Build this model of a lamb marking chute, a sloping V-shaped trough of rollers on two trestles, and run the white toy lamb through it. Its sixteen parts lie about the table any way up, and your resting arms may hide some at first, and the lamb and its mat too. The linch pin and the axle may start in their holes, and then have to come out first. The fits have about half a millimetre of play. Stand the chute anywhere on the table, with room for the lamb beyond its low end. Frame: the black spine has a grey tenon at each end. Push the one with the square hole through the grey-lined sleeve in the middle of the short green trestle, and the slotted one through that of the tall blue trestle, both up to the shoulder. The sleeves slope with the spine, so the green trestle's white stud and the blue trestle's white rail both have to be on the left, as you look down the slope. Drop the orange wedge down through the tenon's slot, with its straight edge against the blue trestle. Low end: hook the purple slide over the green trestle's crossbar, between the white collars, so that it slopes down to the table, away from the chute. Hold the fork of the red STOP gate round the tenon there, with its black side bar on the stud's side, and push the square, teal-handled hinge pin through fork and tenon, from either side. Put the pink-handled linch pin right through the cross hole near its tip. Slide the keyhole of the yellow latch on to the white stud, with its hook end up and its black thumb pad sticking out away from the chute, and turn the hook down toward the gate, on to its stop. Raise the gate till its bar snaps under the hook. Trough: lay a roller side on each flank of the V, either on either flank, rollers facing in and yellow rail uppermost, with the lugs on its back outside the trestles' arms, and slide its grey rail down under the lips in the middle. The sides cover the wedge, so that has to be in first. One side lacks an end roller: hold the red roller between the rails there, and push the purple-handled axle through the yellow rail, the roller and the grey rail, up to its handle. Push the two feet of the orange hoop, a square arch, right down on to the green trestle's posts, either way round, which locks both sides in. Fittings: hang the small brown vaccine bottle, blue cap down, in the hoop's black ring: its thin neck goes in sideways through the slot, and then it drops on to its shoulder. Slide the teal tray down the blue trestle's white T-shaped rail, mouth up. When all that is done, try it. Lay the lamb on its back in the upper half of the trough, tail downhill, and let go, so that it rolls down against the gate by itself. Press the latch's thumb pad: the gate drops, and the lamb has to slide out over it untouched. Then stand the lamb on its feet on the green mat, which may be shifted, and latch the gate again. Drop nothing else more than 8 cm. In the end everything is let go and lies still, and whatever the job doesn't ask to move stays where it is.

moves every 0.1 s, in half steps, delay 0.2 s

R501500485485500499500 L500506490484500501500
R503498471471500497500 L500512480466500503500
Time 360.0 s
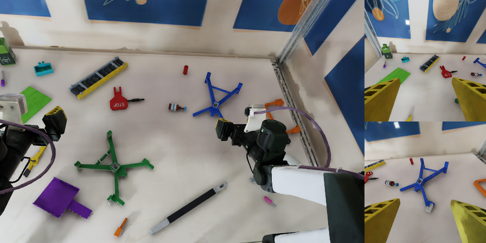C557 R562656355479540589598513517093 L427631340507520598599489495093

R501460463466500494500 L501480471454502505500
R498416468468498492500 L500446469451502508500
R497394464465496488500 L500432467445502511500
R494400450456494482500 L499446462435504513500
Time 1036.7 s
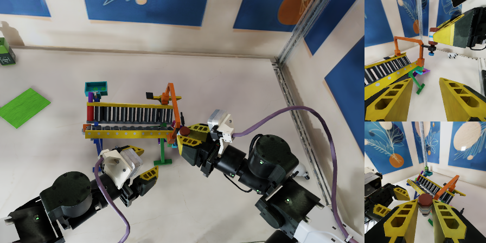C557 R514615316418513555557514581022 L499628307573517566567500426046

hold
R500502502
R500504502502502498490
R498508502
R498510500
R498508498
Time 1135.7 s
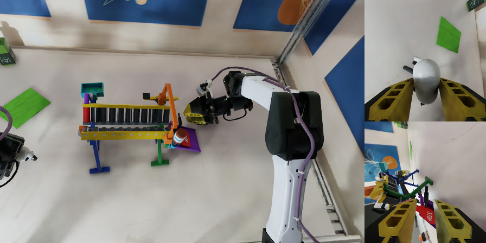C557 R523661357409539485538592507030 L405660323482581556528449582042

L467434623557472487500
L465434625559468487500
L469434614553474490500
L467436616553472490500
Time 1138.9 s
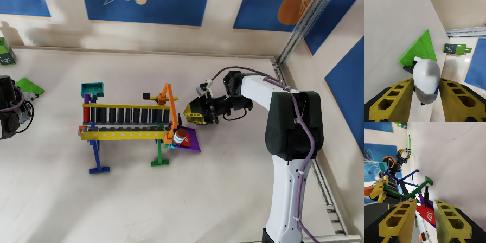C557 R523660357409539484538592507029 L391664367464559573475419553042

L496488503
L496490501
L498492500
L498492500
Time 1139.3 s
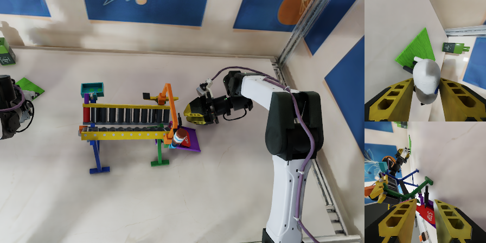C557 R523660357409539484538592507029 L391664368464558573475418552042

L498492500
L498492500
L498492500
L498492500
L498492500
L498492500
L498492500
L498492500
L492492502498500500500
L487494505494500501500
L474486521496498501500
L466484533
L470498524494498501500
L467524519490498500500
L472554512484498499500
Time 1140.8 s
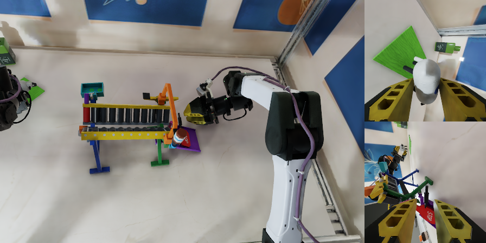C557 R523660357409539484538592507029 L388653375462552577476414546042

L470564514481498498500
L475556507484500499500
L479550506487500498500
L480550504487500498500
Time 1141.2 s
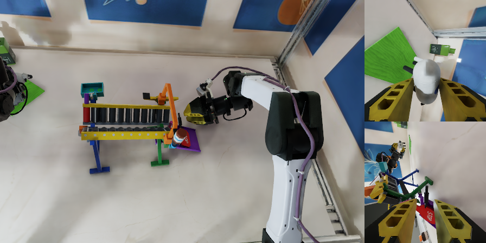C557 R523660357409539484538592507029 L385655378461553576475415546042

L481554508487500498500
L482552503487500498500
L485554497487502498500
L487554494490502500500
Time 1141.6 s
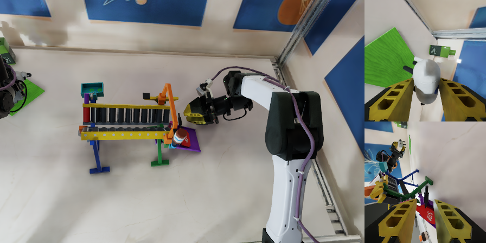C557 R523660357409539484538592507029 L384656380461553575475415546042

L489558494487502498500
L491560494487502498500
L491556494490502500500
L491548494490502500500
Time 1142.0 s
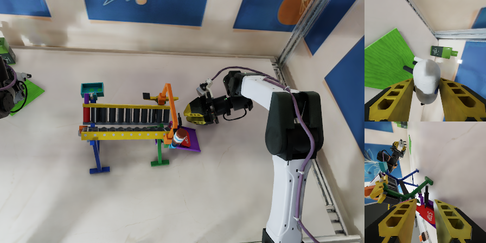C557 R523660357409539484538592507029 L384658380461554575474416547042

L489544494492502500500
L491544494492502500500
L491544494492502500500
L491544494492502500500
L493540493492502500500
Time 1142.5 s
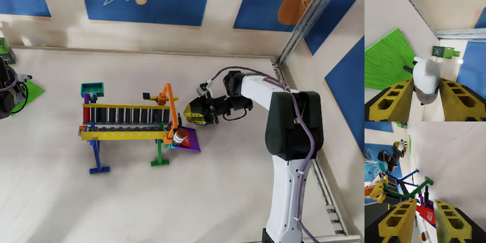C557 R523660357409539484538592507029 L383659380461554574474416548042

L497528494494502499500
L502512498
L504504499
L504504497
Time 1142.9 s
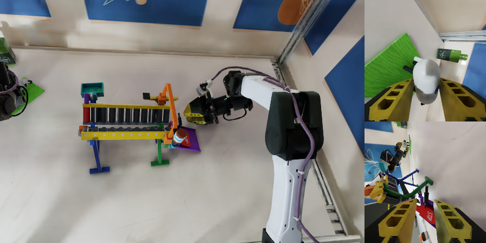C557 R523660357409539484538592507029 L382664379461557573474418550042

L502504498
L502504498
L501504496
L501504496
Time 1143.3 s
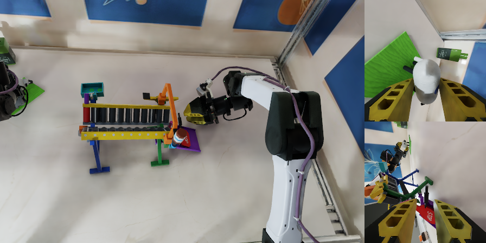C557 R523660357409539484538592507029 L382664379462557573474418551042

hold
hold
hold
hold
L500500500
L500504500
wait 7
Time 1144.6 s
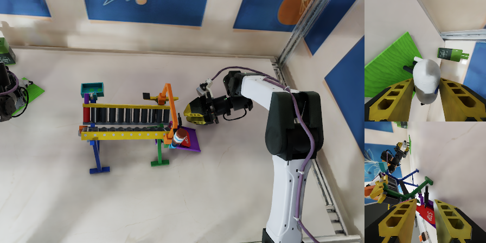C557 R523660357409539484538592507029 L382664379462557573474418551042

hold
hold
hold
hold
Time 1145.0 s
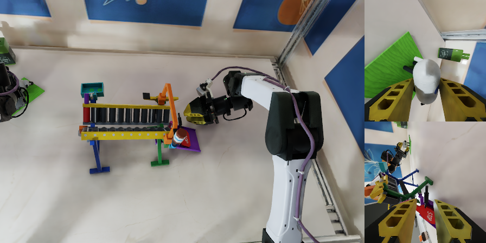C557 R523660357409539484538592507029 L382665379462557573474418551042

L500500500500500500520
L500500500500500500520
L500502500498500500512
L499506496
L501506496
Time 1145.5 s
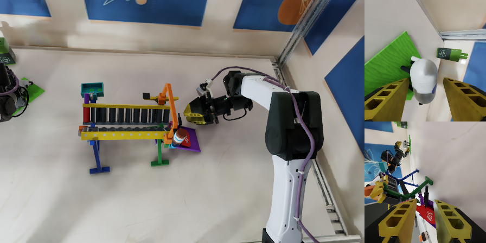C557 R523660357409539484538592507029 L382664379461556574475417550061

L501506496
L501506496
L501506496
L501506496
L502506498
L500504498
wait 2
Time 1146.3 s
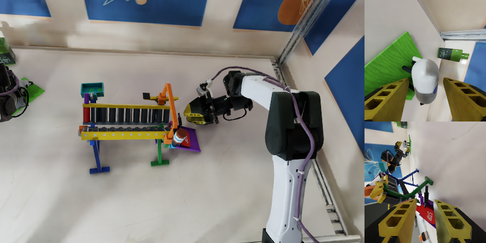C557 R523660357409539484538592507029 L382665379462557573474418551061

hold
hold
hold
L498496502
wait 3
R494502501 L504494497
R489502504502502502500 L508490490
R482504503 L513484481
R478506502 L513480473
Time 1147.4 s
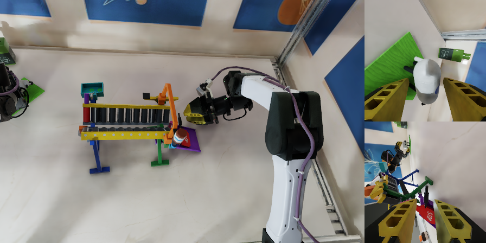C557 R523660357409539484538592508029 L382665379462557572474418551061

R479508498 L518472464
R479506498 L521462461
R481502498 L522458465
R484500499 L521456470
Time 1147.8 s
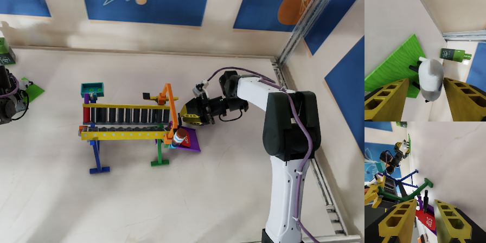C557 R519663357409539484538592508029 L384664375461559571474419553061

R485496499 L517462472
R490490502 L514470477
R492490500 L514472479
R493488497 L514472479
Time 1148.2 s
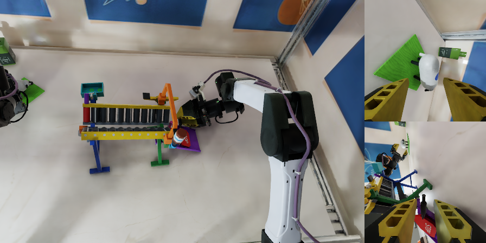C557 R517664356409539484539592507029 L385662372461558572475419552061

R491490494 L516468477
R491486494502500502500 L516464477
R491482496 L515468481
R494480499 L511474484
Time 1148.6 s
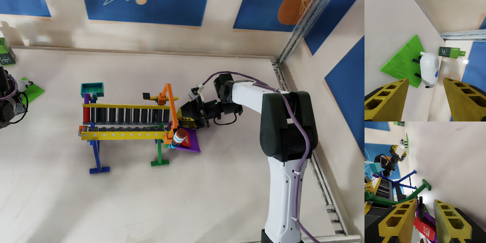C557 R516666356409539484539592506029 L386660371461558571475419553061

R496480501 L510480486
R496480501 L510482486
R498480500 L508480488
R498480500 L508480488
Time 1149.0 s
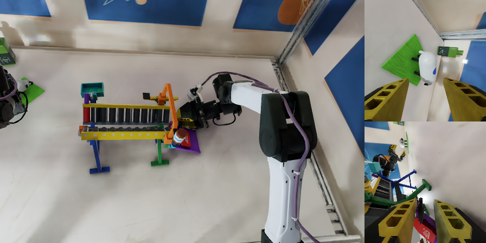C557 R516666356409539484539592506029 L387659370461558571475419553061

R498480500 L506480491
R498482500 L503488495
R498490500 L502496498
R500498500
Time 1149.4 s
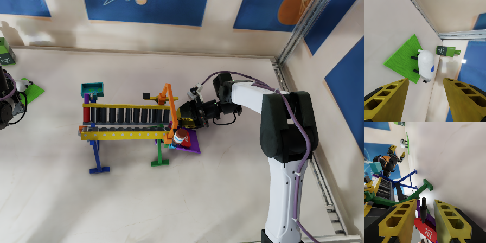C557 R516664356409539484538592507029 L387656369461557572475418551061

hold
hold
R500496500500502500488 L502498487494504501500
R500492502500502500488 L504494477490508502500
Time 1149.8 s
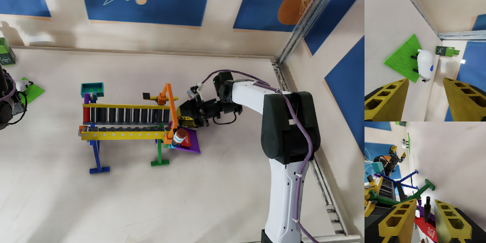C557 R516663355409539485538592507029 L388656369461557572474418551061

R506486509502506498494 L507480464489512504500
R511480516507510497500 L510468457487516507500
R516476517509514496500 L514460455487518507500
R520474519509516494500 L516460454487520505500
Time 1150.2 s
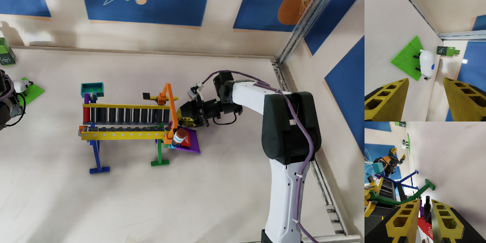C557 R516662356409539486539592507018 L389653364462559571476419554061

R518472519509518492500 L515464452485520505500
R518470519511518492500 L513468451485520505500
R514468518511518494500 L513470449483520505500
R507466517511518494500 L512470447482520503500
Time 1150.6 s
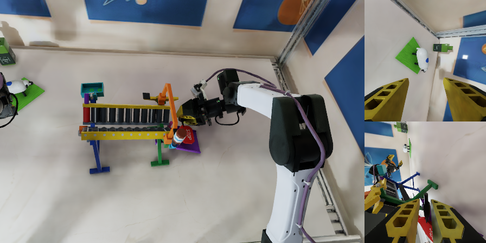C557 R517658355409542493541591507018 L391644358464560572483420558061

R505468517511518494500 L513468449482520503500
R506468519513520491500 L513466449484520503500
R502464522515520493500 L513464453485520505500
R496460523515520495500 L514458455487520505500
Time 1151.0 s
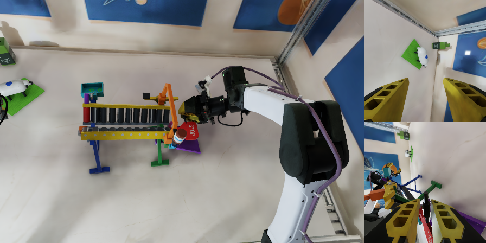C557 R518653355410544501543590507018 L393637350467563571489423563061

R488454525517520505500 L513450461491520504500
R485452527517520515500 L510442466493518503500
R485452527516522521500 L507440474497516505500
R483448530515522526500 L506446480499514504500
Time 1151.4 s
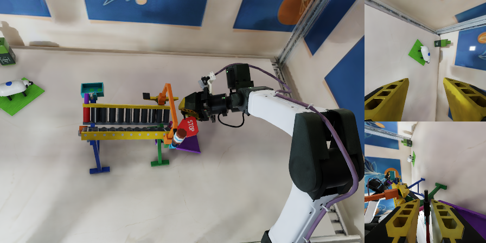C557 R517647355410542510543590507018 L394630342470565570494426567061

R484456523514516522500 L504460489500512502500
R487464519513512516500 L501470496500510502500
R490474512511508512500 L500472502502508502500
R493482507510508508500 L499470506504508501500
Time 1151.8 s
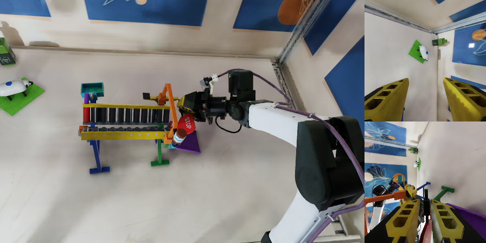C557 R515644355408534518535594504018 L395625338471565570498427568061

R493488503507506507500 L500466508506508501500
R493488505509506504500 L498466511506508501500
R496486511511504504500 L498468511506506501500
R499484515511504502500 L498472511506506501500
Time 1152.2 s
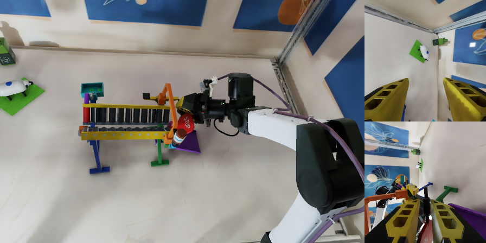C557 R514645353407531519532595502018 L395624338472566570498427568061

R499484516511504502500 L498474509506506501500
R499486516511504502500 L498474509506506501500
R499486516513504502500 L498476509506506501500
R501488514510504500500 L500478508504506501500
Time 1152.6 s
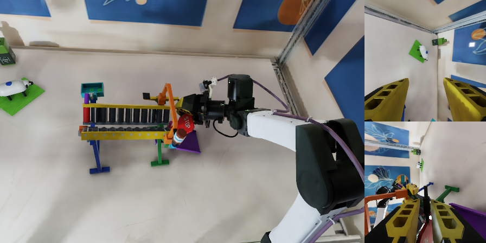C557 R514644353407530520531595502018 L395624338472565570498426568061

R501488514510504500500 L501486506
R500490512508504500500 L503494504
R500492512508502498500
R502492510506502499500
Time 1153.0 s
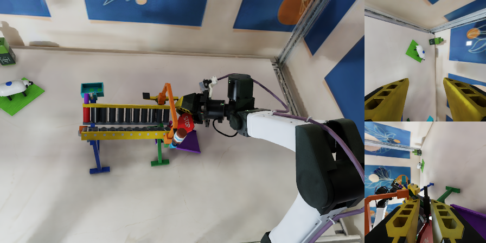C557 R513644354407529521531595504018 L395620339474563573501425566061

R501494506
R501494506
R501492506
R501494506
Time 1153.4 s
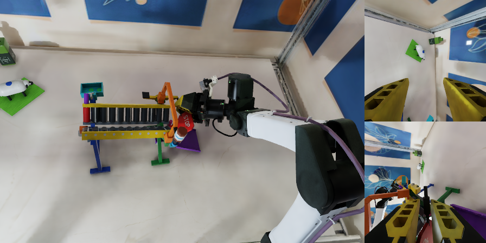C557 R513644354407529521531595504018 L395621339474564573501425566061

R501494504
R501494504
R501492504
R500492502
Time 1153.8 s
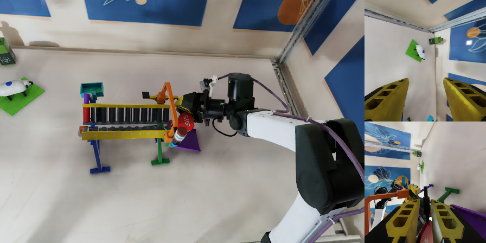C557 R514644355407530522531595504018 L395621339474564573501425566061

R498494502
R498494502
R500494502
R500496500
R498496498
R497496496
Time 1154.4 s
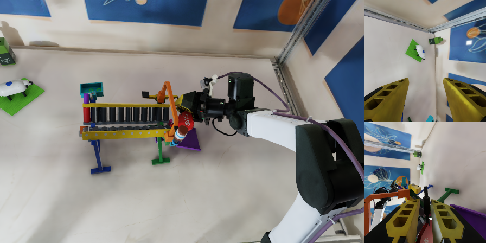C557 R514643355407530523532595505018 L395621339474564573501425566061

R500496498
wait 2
R497498496
R497498496
R499498496
hold
R498490509501496506500
R494482520504492509500
R486472521505498515500
R479470518506502521500
R477484508502506522500
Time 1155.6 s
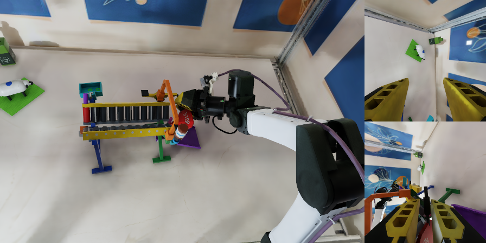C557 R513640357407528523530595508019 L395621339474564573501425566061

R478494504502508522500
R481510498498508521500
R483518495495508517500
R482526493494506513500
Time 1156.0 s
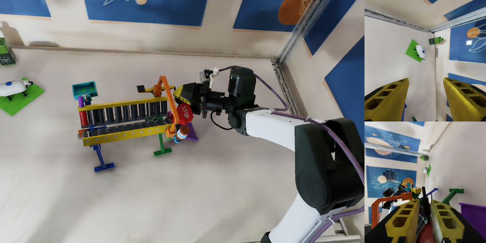C557 R511636358405519527522597508019 L395621339474564573501425566061

R482534489494504509500
R483540487493502505500
R485542487491502504500
R487542486491500504500
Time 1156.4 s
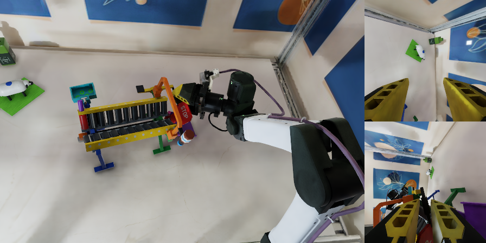C557 R510635358405514529518598508019 L395621339474564573501425566061

R488540488490500502500
R488540488490498502500
R488540488492498502500
R488540488492498502500
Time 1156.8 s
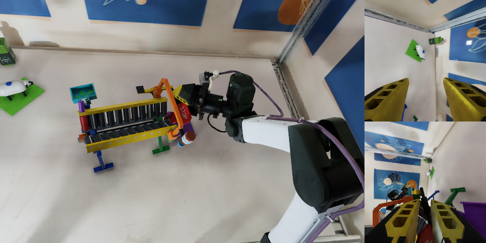C557 R510635358406514530517598508019 L395621339474564573501425566061

R489534488492498502500
R494526489494498499500
R496526491494500499500
R499526494493500497500
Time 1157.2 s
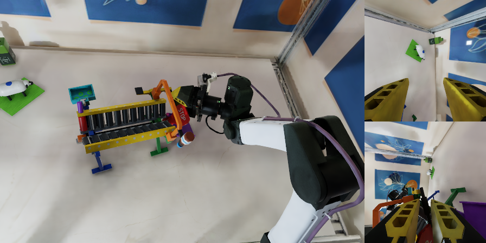C557 R509637358405512529515599507019 L395621339474564573501425566061

R499526496493500497500
R499524496493500495500
R501524496493500495500
R502520498495500495500
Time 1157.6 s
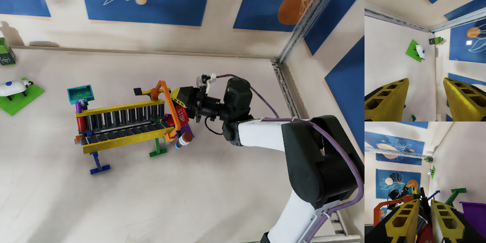C557 R508637357405512529514599507019 L395621339474564573501425566061

R502518498495500495500
R502516498
R502512498
R502510498
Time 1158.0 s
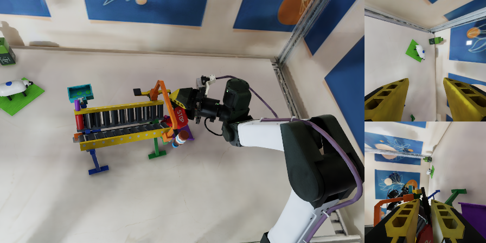C557 R508639357405513529515599505019 L395621339474564573501425566061

R502506498
R500504500
hold
R500494502
